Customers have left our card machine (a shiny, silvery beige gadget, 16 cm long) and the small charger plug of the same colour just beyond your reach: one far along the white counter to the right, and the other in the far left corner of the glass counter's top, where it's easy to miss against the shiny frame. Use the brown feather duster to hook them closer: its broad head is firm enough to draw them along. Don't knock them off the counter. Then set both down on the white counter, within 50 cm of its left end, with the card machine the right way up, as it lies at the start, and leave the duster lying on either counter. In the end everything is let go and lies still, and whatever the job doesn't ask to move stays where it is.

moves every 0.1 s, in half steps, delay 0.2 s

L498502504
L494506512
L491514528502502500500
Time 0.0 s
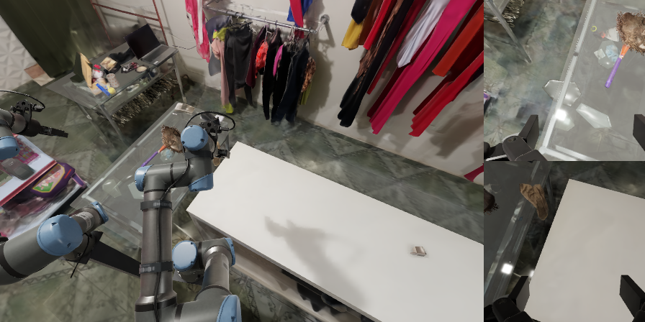C554 R473686393507588547598501483088 L291683422506586550599503484087

L486522543504504500500
L482532557504506498500
L479540569504506498500
L479552579506506498500
L481562587506506498500
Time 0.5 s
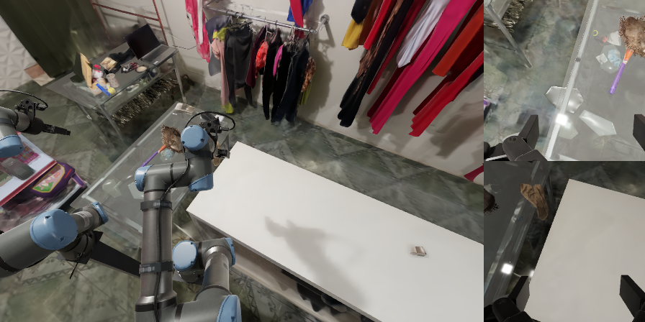C554 R473686393507588547598501483088 L287690434508585552598502481087

L484572593508508498500
L490582596508510496500
L496592596508510496500
L502602592508510496500
L510610588508510498500
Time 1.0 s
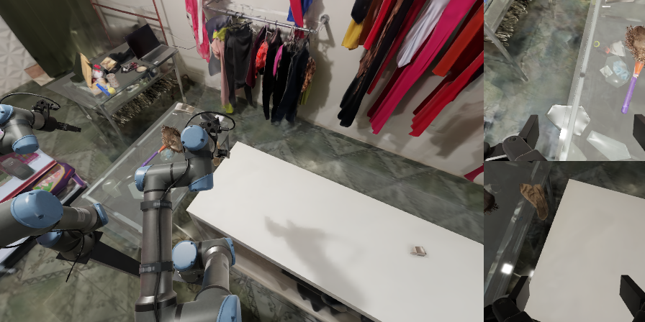C554 R473686393507588547598501483088 L284705453513582556597502475087

L519618581510512496500
L529624575508512496500
L537628563510512496500
L546630550508512496500
L554630538510514494500
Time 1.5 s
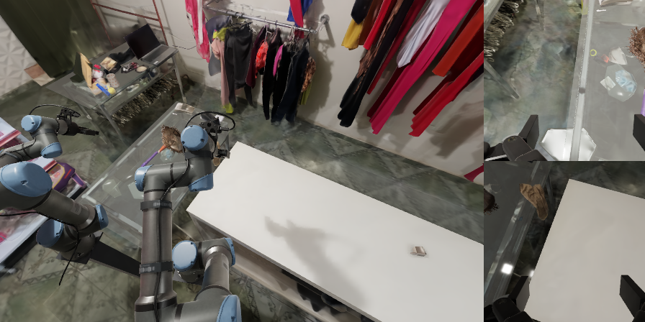C554 R473686393507588547598501483088 L288732472520577560594501467087

L561628526508514494500
L565624513510514496500
L570618499508512496500
L572612489508512496500
L575604479508512494500
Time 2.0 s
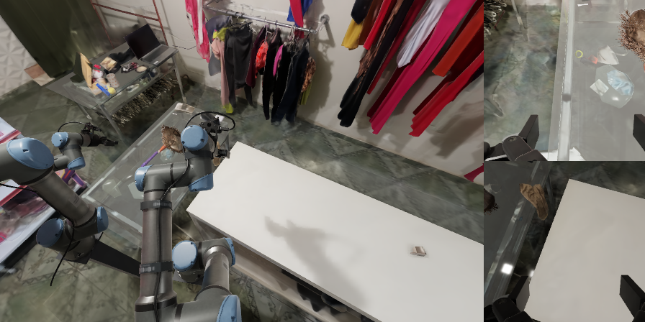C554 R473686393507588547598501483088 L302761477530571564590501457087

L575594471508512496500
L573584463508512496500
L568574457506512496500
L564566455506512494500
L560556454504510496500
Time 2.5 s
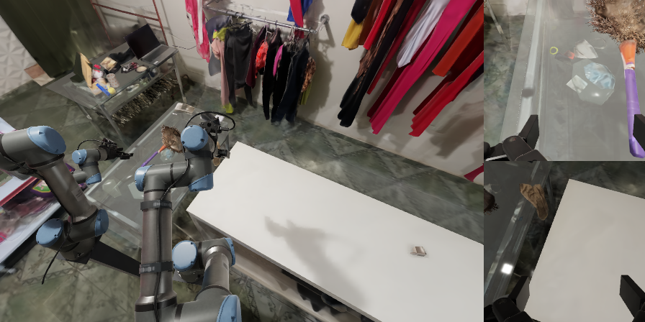C554 R473686393507588547598501483088 L318782470538566565586501449087

L552548456504508496500
L546538458504508498500
L539530464504506498500
L533522469504506498500
L523516477
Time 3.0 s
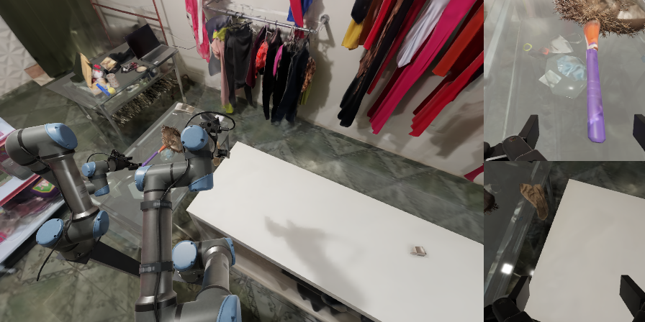C554 R473686393507588547598501483088 L330793461544563564582500443087

L513508485
L506504494
hold
hold
hold
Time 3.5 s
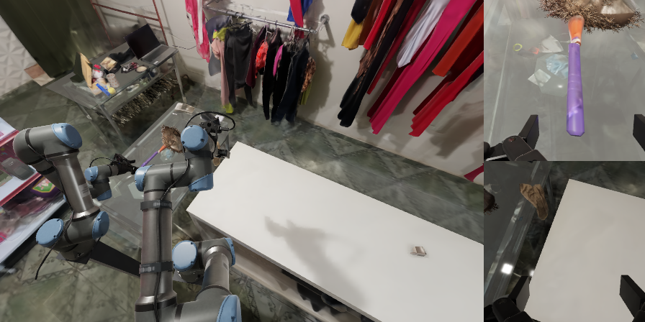C554 R473686393507588547598501483088 L333795457546562564581500442087

hold
L502506506500500500460
L504512510500500500460
L505514514500500500461
L502512510500500500477
L500512510500500500493
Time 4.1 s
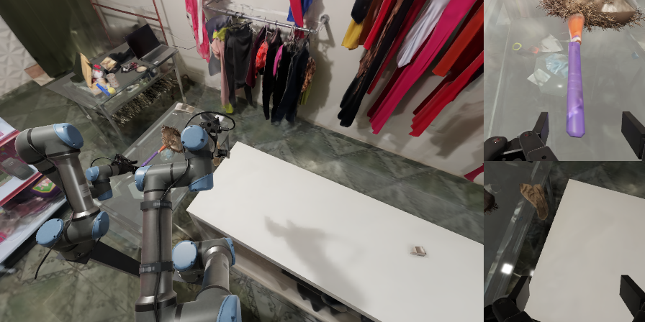C554 R473686393507588547598501483088 L334797459546562564581500442051

L502512508
L502510510
L502508508
L500508508
L500508506
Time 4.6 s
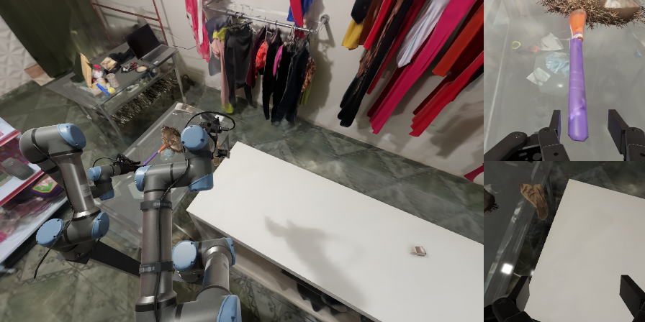C554 R473686393507588547598501483088 L334799461546562564581500442048

L500504506
L502504506
L502504506
L500506506
L500504504
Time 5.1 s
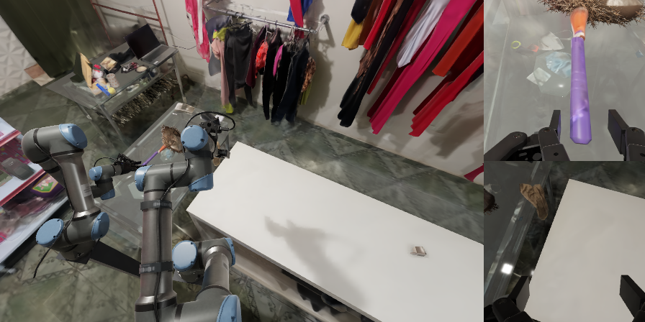C554 R473686393507588547598501483088 L335800462546562564581500442048

L500504504
L500504504
L500504506
L500504506
L502504504
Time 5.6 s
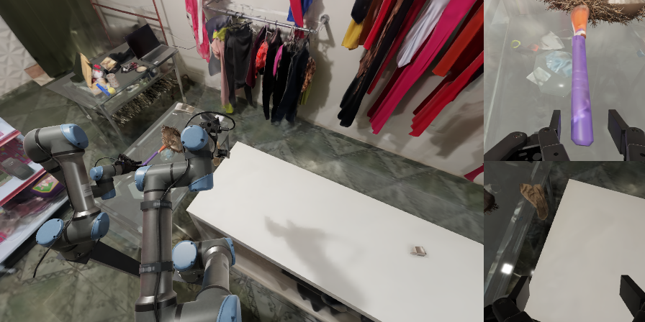C554 R473686393507588547598501483088 L335801462546562564581500442048

L500504504
L500504504
L500504506
L500504504
hold
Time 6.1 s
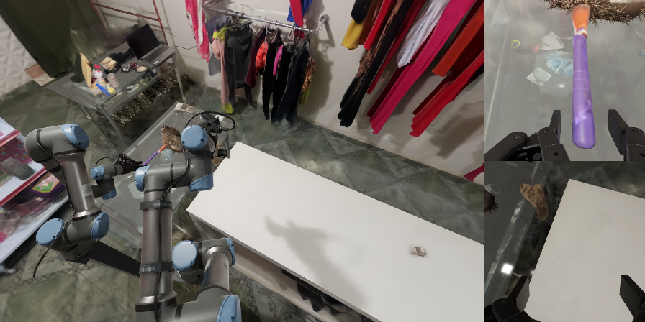C554 R473686393507588547598501483088 L335802463546562564581500442048

hold
hold
hold
L500502500500502500460
L500502500500502500460
L500500500500502500460
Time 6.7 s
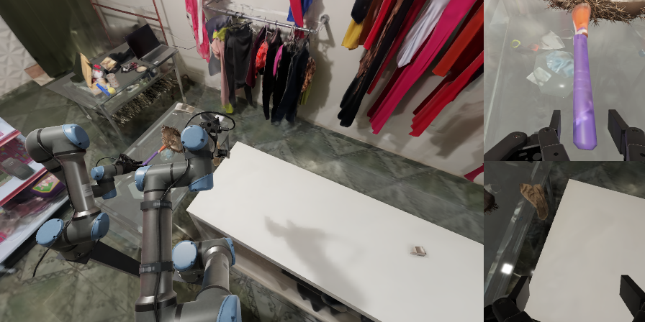C554 R473686393507588547598501483088 L335803463546562564581500441039

L500500500500500500469
L500500500500500500480
L500500500500500500480
L500500500500500500480
hold
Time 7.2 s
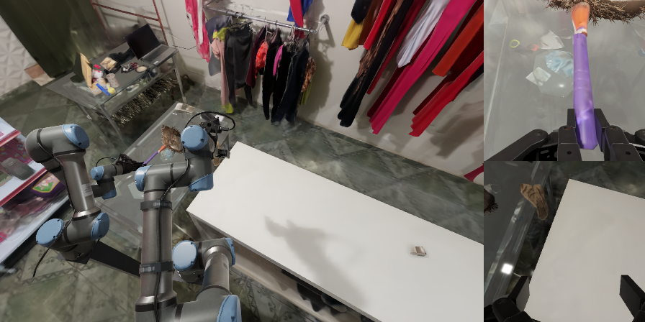C554 R473686393507588547598501483088 L335802463546562564581500441020

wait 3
L502488500502500498490
L502474500504500498490
L500466502506500496490
L500466502506500496490
L502468504506500496490
L504468504
L504470508504498498490
L506470508
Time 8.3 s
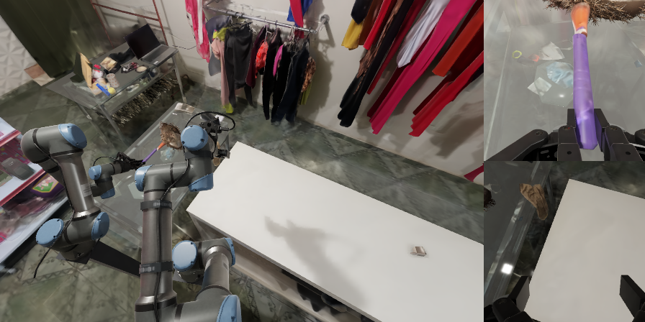C554 R473686393507588547598501483088 L335795464548558566581500441020

L508472510
L508470512504498498490
L509472514
L507472514
L509472514502498500490
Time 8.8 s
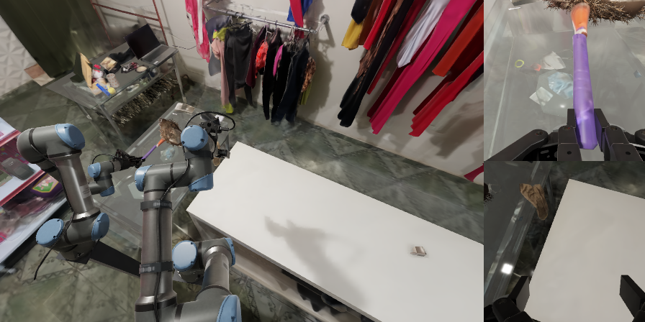C554 R473686393507588547598501483088 L337789466548555568582500443020

L508470512
L508470512504498498490
L508470512
L509472514504498498490
L511472514
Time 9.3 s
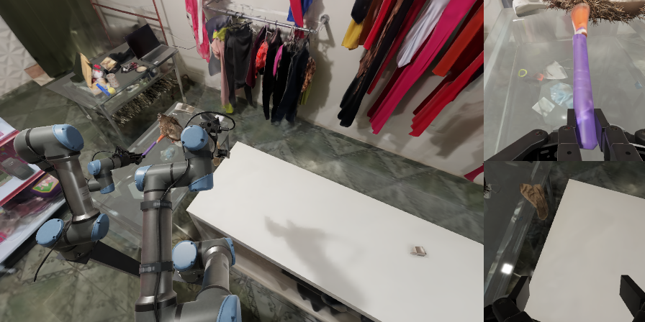C554 R473686393507588547598501483088 L339783469547554570583500444020

L509472514502498498490
L509470514502498498490
L508470512
L508472512504498498490
L508470512
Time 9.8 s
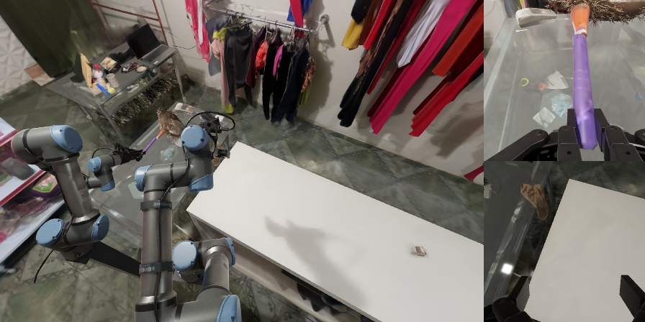C554 R473686393507588547598501483088 L341776472547552571583500445020

L509472514
L504482508
L502492504
hold
hold
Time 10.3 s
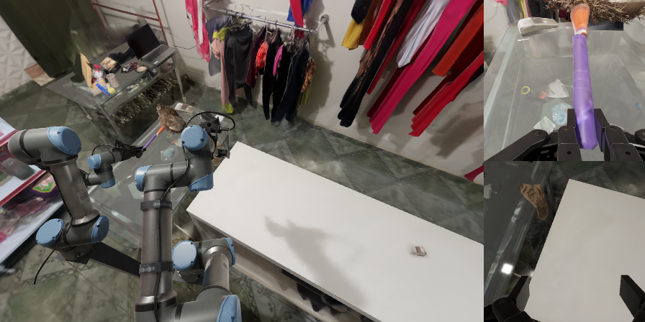C554 R473686393507588547598501483088 L342772474547551572584500445020

hold
L498500506502498500490
L497504526
L492510554500498502490
L489516582498498502490
L486522607496496504490
L487524627496494504490
L486524643496494506490
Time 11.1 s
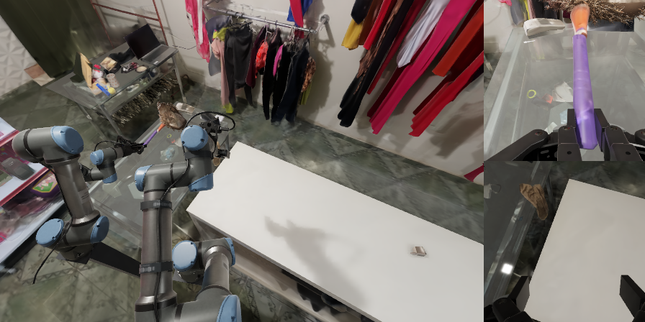C554 R473686393507588547598501483088 L340775491545552573585501447020

L488522653496494506490
L491520663496494506490
L495516664496492506490
L497512664496492506490
L500506658496492506490
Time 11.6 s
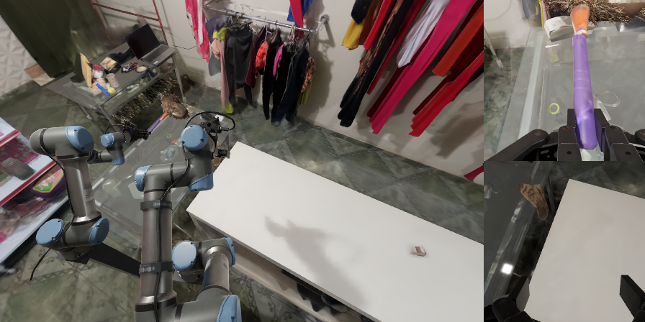C554 R473686393507588547598501483088 L338778523539556574587504451020

L504502652496492506490
L510498640496492506490
L511496628496494506490
L512492612496494506490
L514490596496494506490
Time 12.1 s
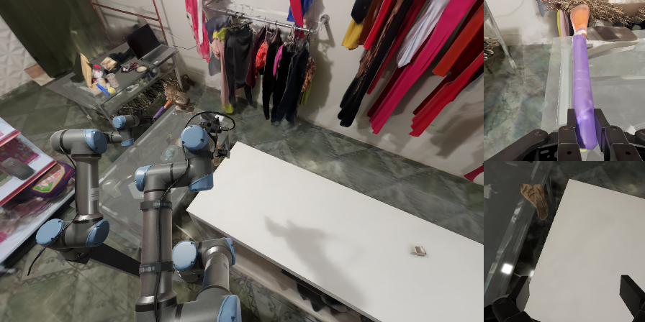C554 R473686393507588547598501483088 L339777560531560574590507457020

L515488579496494506490
L515490565498496504490
L512492552498496504490
L509496536
L505498520
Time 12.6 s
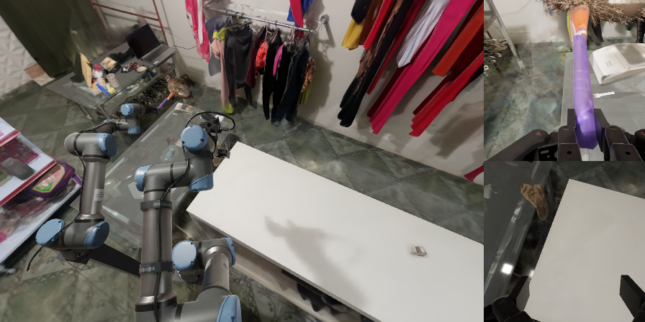C554 R473686393507588547598501483088 L342774576526562574591510460020

L502502508
hold
hold
hold
hold
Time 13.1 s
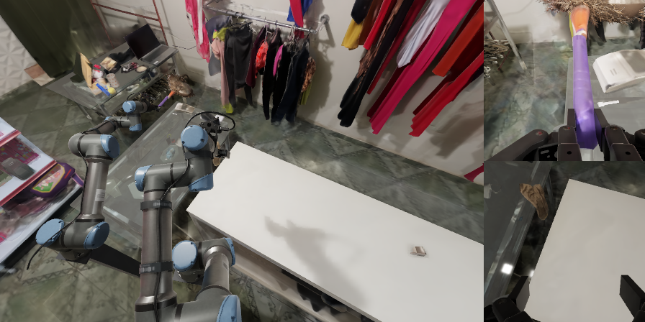C554 R473686393507588547598501483088 L343774578525562574591510461020

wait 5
L498512504
L498522508500504500490
L498530510
L498530508500506500490
L498532504
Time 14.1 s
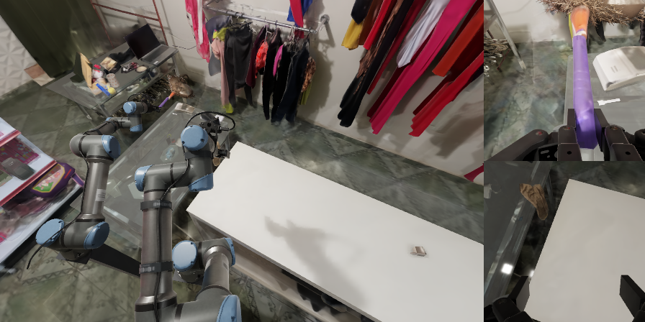C554 R473686393507588547598501483088 L343778580526563573591510459020

L498530504
L498530502
L498530502
L498530500
L498530500
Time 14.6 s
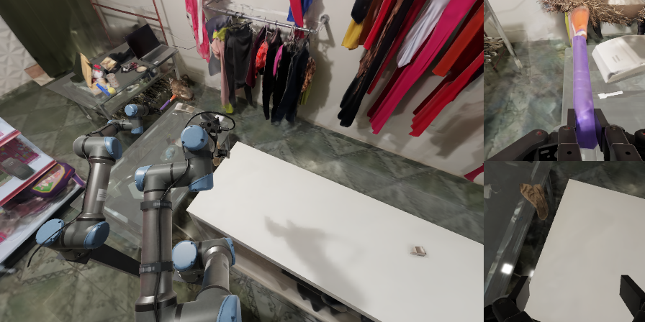C554 R473686393507588547598501483088 L343785580527563573590510458020

L498530500
L498530500
L498530500
L498530500
L498530500
